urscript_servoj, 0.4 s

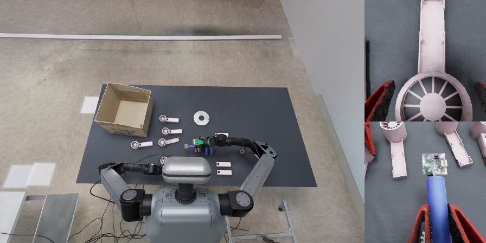R joints 19 132 -55 -12 -42 -15, 349 -82 128, 1 70 -71, 100 -2 -1, 19. L joints 9 134 -36 55 61 -6, 173 73 34, 0 -58 -82, -100 0 1, 77. Camera 73 28 1246, 39 -2 -92, -1 -100 2
servoj([0.3344, 2.3082, -0.9607, -0.2147, -0.7253, -0.2595]) # right
rq_move(205) # right
servoj([0.1561, 2.3379, -0.6290, 0.9628, 1.0717, -0.1068]) # left
rq_move(52) # left

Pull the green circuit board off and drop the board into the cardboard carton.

rq_move(255) # right
servoj([-0.1471, 2.3391, -0.5354, 0.7361, 1.0428, -0.2218]) # left
rq_move(134) # left
